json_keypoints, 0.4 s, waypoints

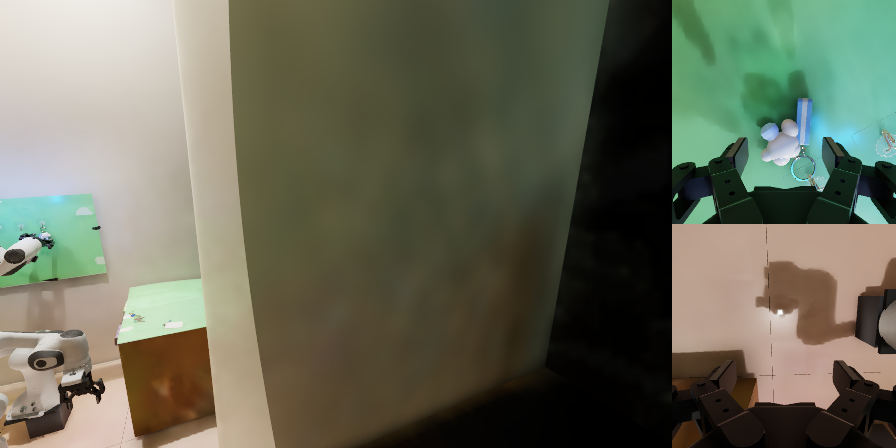R 324 -259 432, -2 -1 -100, -100 2 2, 85. L 57 477 990, 0 100 0, -86 -1 50, 65. Camera 803 -1714 1476, 41 88 -24, 91 -42 0
{"right": {"points": [326.7, -258.4, 551.7, 376.9, -260.5, 430.8, 272.0, -258.2, 432.7]}, "left": {"points": [57.3, 356.9, 989.9, 20.2, 476.7, 1011.7, 93.6, 477.1, 969.2]}}

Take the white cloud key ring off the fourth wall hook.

{"left": {"points": [55.7, 374.2, 991.9, 19.3, 494.3, 1012.7, 92.7, 494.2, 971.5]}}
